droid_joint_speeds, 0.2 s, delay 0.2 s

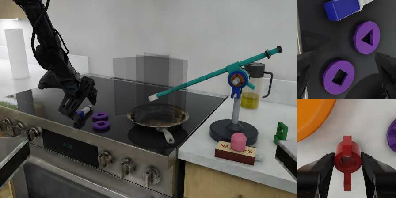R joints -37 49 -1 1 41 -169, 361 -567 27, -2 0 -100, 75 66 -1, 33. L joints -9 49 5 -14 -4 -54, 560 221 52, 62 -6 -78, 68 -44 58, 77. Camera -290 7 397, 94 0 -33, 0 -100 0

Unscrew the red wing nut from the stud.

[0.00, -0.01, 0.01, 0.00, -0.01, 0.00, 0.74, -0.33, 0.06, 0.12, -0.42, -0.62, 1.99, 0.00]
